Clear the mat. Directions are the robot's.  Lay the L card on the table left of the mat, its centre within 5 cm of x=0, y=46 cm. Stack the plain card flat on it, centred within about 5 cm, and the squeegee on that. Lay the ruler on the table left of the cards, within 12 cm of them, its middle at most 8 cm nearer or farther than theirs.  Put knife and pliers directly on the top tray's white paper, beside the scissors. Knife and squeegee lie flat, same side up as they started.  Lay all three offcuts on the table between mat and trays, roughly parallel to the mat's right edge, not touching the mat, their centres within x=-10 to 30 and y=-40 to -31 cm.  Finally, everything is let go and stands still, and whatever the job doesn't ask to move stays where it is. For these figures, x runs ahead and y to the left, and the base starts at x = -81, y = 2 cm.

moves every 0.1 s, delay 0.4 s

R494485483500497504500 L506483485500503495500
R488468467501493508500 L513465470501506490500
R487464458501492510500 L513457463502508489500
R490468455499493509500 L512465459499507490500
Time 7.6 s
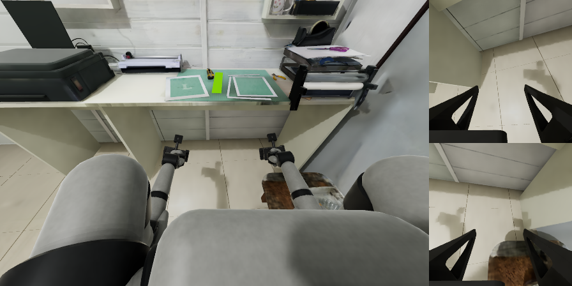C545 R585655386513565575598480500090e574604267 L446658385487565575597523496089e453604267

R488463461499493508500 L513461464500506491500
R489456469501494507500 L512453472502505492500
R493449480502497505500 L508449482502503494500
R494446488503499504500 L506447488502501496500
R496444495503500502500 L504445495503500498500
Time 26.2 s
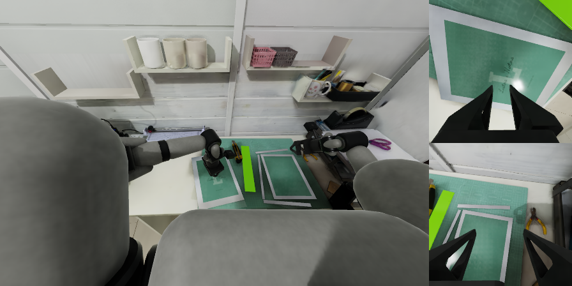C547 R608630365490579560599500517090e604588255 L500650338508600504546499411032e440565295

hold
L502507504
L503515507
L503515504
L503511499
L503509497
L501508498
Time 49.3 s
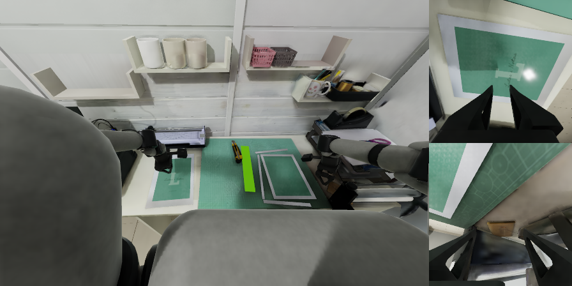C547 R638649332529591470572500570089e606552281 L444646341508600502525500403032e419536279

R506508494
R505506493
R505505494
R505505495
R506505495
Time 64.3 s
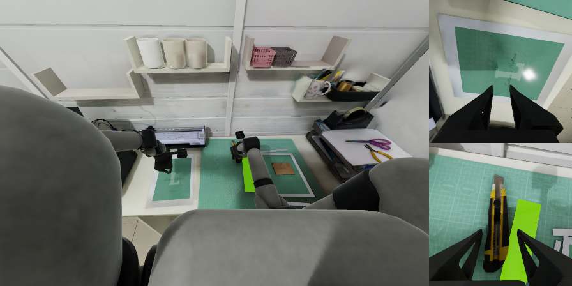C547 R535656377493585552598498518064e547606273 L444646341508600502525501403032e419536279

R498500499500499501485
R498499500500499501485
R500499500500500501492
R500500499500500500492
R500496499500500500492
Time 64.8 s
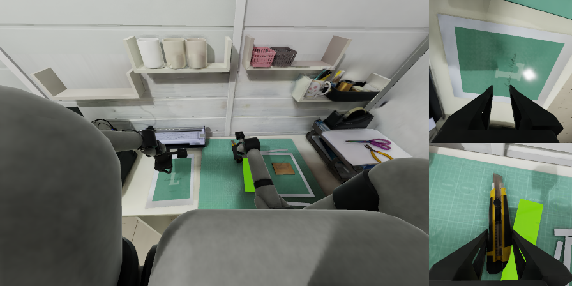C547 R535656377492585552598498518042e547606272 L444646341508600502525501403032e419536279

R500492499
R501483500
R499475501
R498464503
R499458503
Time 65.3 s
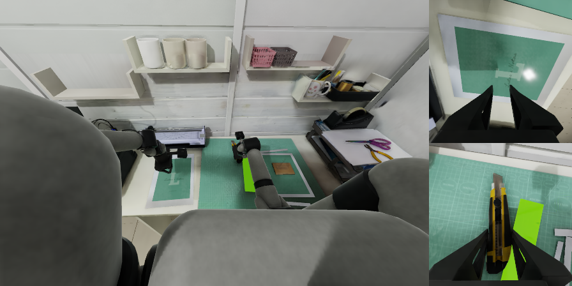C547 R535656376492585552598499518042e547606272 L444646341508600502525501403032e419536279

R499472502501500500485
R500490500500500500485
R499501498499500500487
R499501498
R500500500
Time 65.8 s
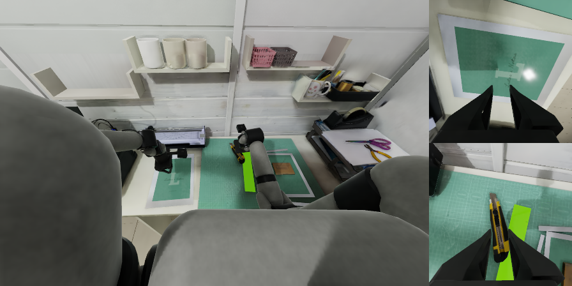C547 R535642377492585553598499517030e548605274 L444646341508600502525501403032e419536279

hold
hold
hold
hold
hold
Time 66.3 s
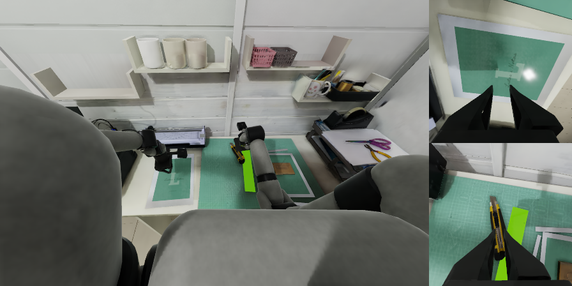C547 R535641377492584553598498518015e548604275 L444646341508600502525501403032e419536279

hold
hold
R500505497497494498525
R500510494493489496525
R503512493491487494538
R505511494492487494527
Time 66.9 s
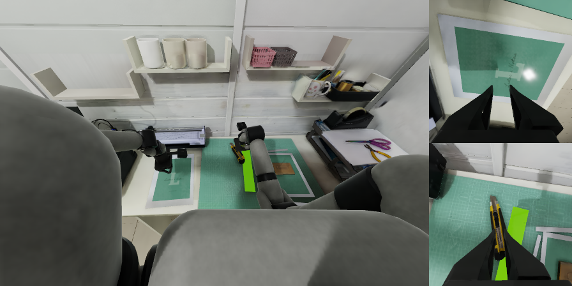C547 R535641377492585553598499518015e549604275 L444646341508600502525501403032e419536279

R504512497496492496514
R505515499499498498500
R502512500
R501510500
R500509502
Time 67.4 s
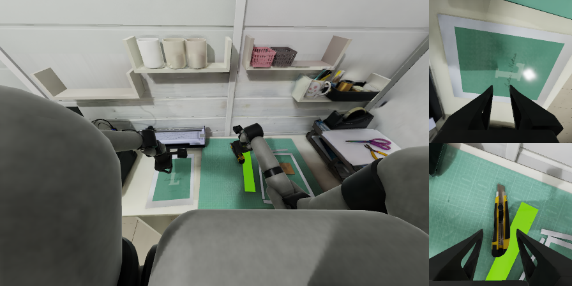C547 R535646374488591540593496536063e558601280 L444646341508600502525501403032e419536279

R501509502
R500505502
R500503503
R500504503
R501505502
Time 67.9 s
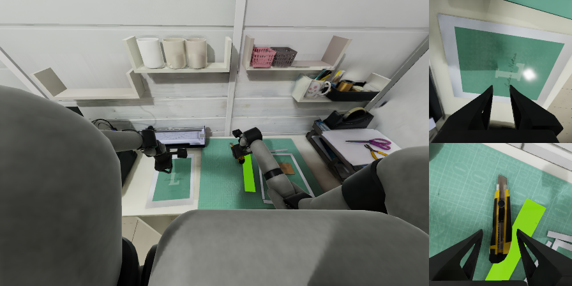C547 R535653373488592538593497537064e559601279 L444646341508600502525501403032e419536279

R501504502
R501502503
R501501504
R501501503
R501500503
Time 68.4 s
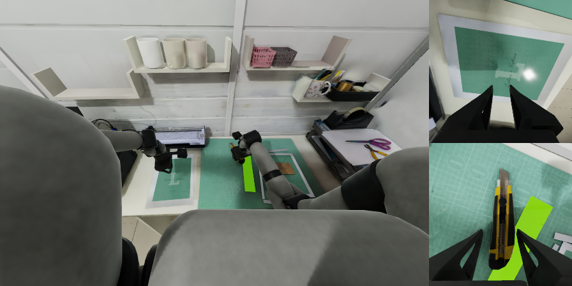C547 R534656373487592537593498538064e558601279 L444646341508600502525501403032e419536279

R501499503
R502498503e503498501
R502498503
R502498503
R502499501
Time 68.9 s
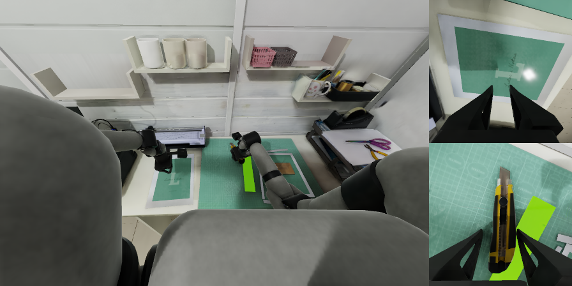C547 R534657373487592538593498538064e558601279 L444646341508600502525501403032e419536279

hold
hold
hold
hold
hold
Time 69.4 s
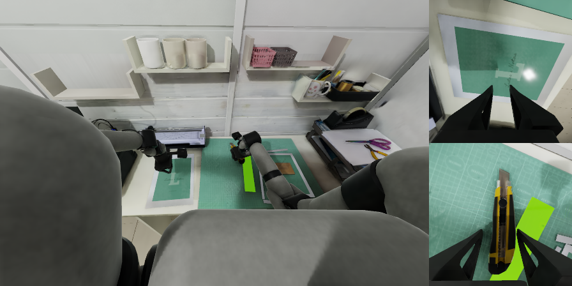C547 R534657374488591539593497537064e558601279 L444646341508600502525501403032e419536279

hold
R500499500500500500491
R500500500500500500491
R500500500500500500482
R500499500500500500482
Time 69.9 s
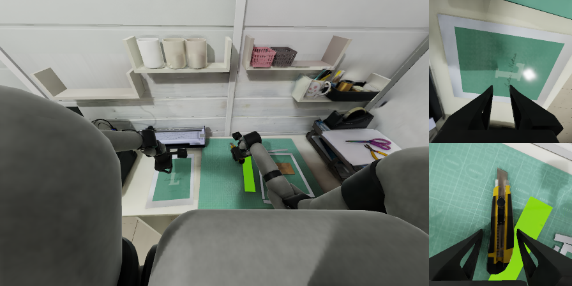C547 R535657374488591539593496537064e559601279 L444646341508600502525501403032e419536279

R500499500500500500482
R500500500500500500482
R500500500500500500491
R500499500500500500491
R500497500500500500491
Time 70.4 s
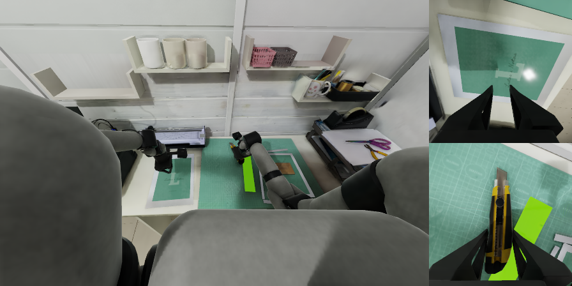C547 R535657374488591539593496537044e559601279 L444646341508600502525501403032e419536279

R500495500
R501491500
R500486500
R499478501
R498475501
R499470501
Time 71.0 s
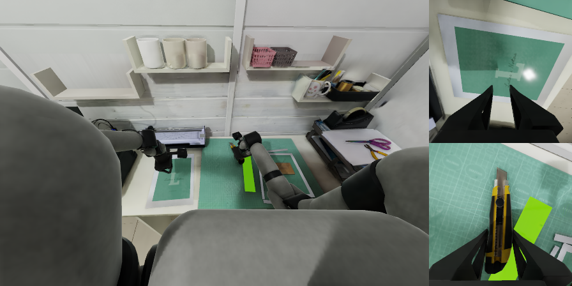C547 R535657374488591539593496537044e559601279 L444646341508600502525501403032e419536279

R499468500
R498479500
R498492500
R498499498
R497500498
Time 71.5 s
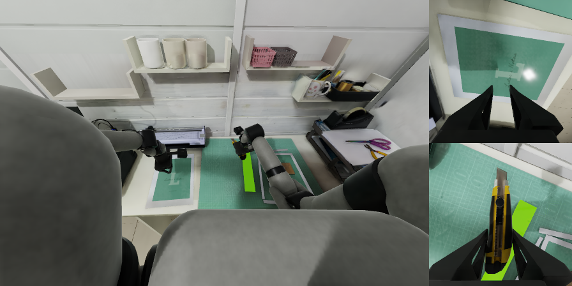C547 R536646374490591539593495536044e560600280 L444646341508600502525501403032e419536279

R498499499
hold
hold
hold
hold
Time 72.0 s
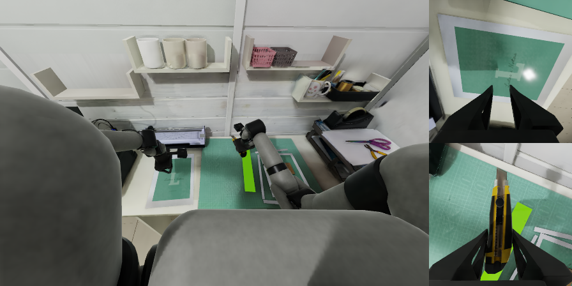C547 R536642374489591540593495536044e562599281 L444646341508600502525501403032e419536279

R514494498
R528489497
R539486498500499499490
R531489501
R529489500
R531487498
R539485498
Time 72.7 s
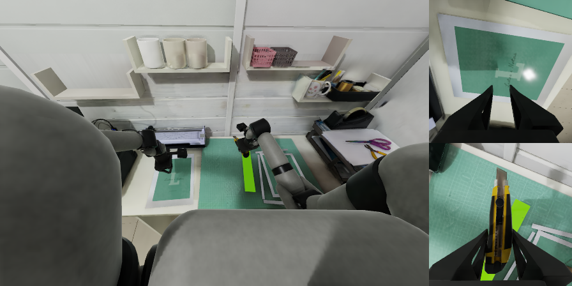C547 R541640372487592538593497538044e566598280 L444646341508600502525500403032e419536279

R531488501
R527488500501499499490
R530486498
R540484499
R531487502
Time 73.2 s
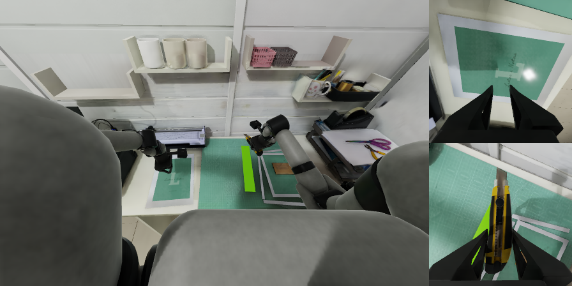C547 R556635371488592538593497538044e579594279 L444646341508600502525500403032e419536279

R526487501e523484496
R529485500502498500490e527480494
R543482502503500497490
R532484503502500497490
R524486501
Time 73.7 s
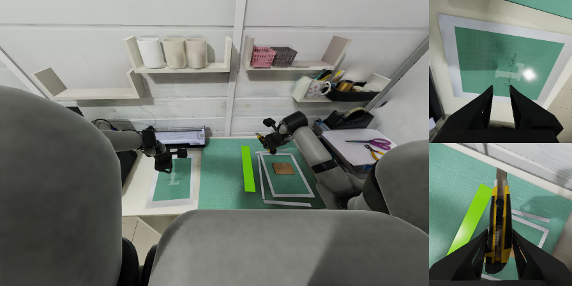C547 R569631369486592536592498539044e590589276 L444646341508600502525500403032e419536279

R528485500
R538484500502499499490
R530487501
R527490499
R530489498
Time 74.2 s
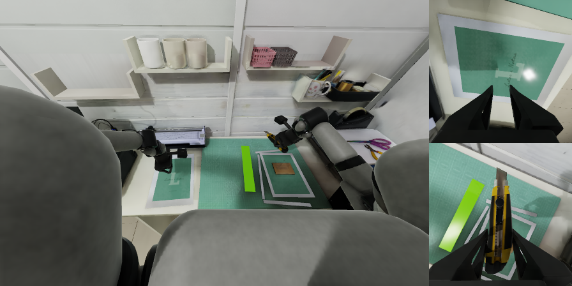C547 R583626368486592536592498540044e600582273 L444646341508600502525500403032e419536279

R539485498501499499490e520474490
R530488500e515477493
R530487500
R533485500
R541482499
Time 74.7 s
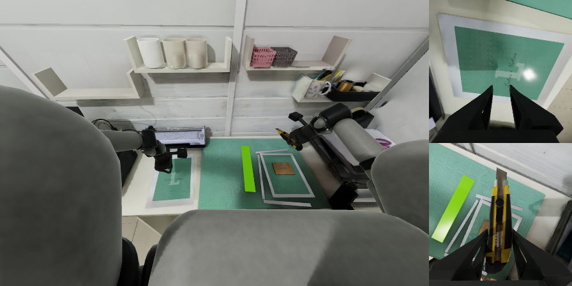C547 R597620367485592537591498542044e608574269 L444646341508600502525500403032e419536279

R529488499
R527491498500499499490
R531491497
R541487496
R529488498
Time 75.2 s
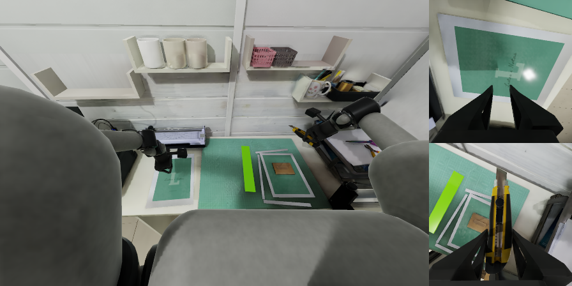C547 R613614366487592538591496542044e614565266 L444646341508600502525500403032e419536279

R527492497501499500490
R531495495
R541494492501499499490
R529494495
R528496494
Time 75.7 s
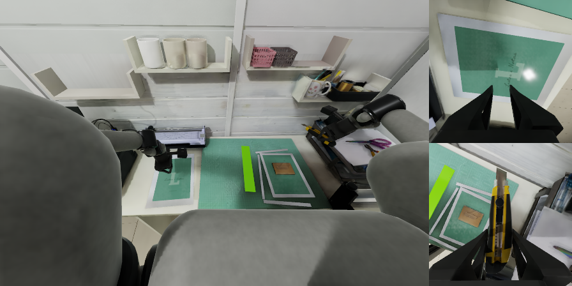C547 R626610364486592537590497543044e617558263 L444646341508600502525500403032e419536279

R532499493
R540499490
R528497494500499498490
R528497494
R530497494
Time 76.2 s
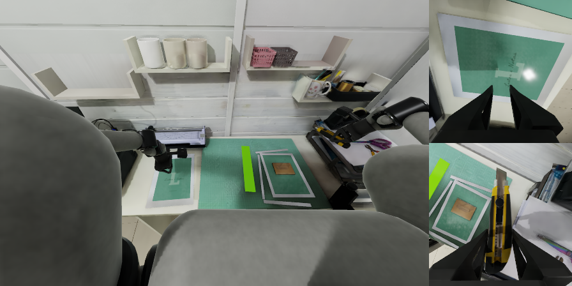C547 R640609360484591537589498545044e619555261 L444646341508600502525500403032e419536279

R533499492501499499490
R525499494
R513497499
R506503501
R505508501
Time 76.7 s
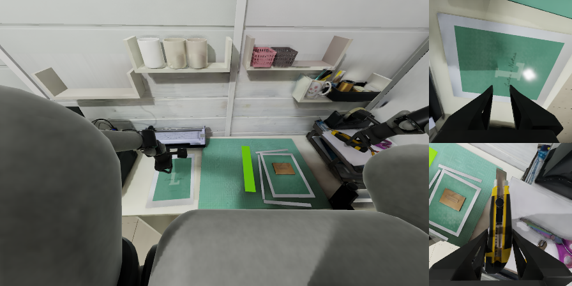C547 R656610355484592537589497545044e619553261 L444646341508600502525500403032e419536279

R505511499
R503508500
R503503502
R503503502
R501504503
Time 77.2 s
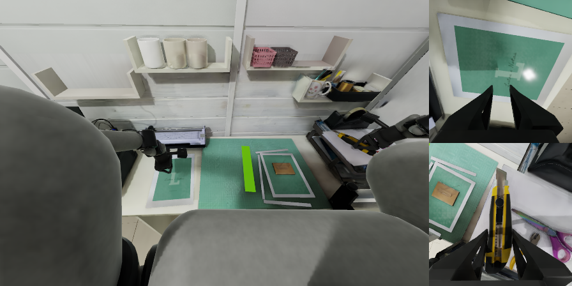C547 R662613353484592537589497546044e618554262 L444646341508600502525500403032e419536279

R500503502
R500502502
R501502502
R501502502
R502502502
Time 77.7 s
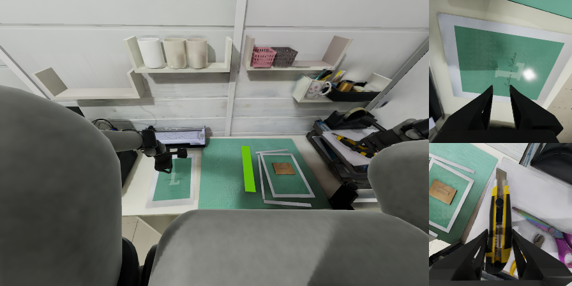C547 R663616353484592537589497546043e618556263 L444646341508600502525500403032e419536279

R501500502
R501498503
R501498502501499499519
R501498502501499499519
R501497502501499499513
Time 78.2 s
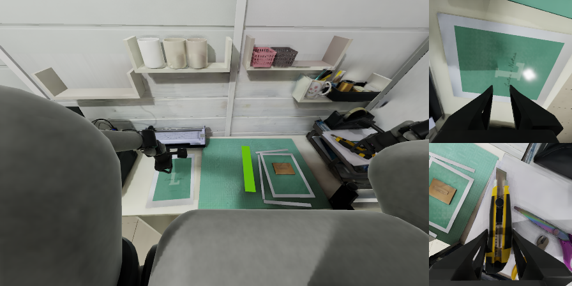C547 R662618353483592536589498546043e617556264 L444646341508600502525500403032e419536279

R501498501
hold
hold
hold
hold
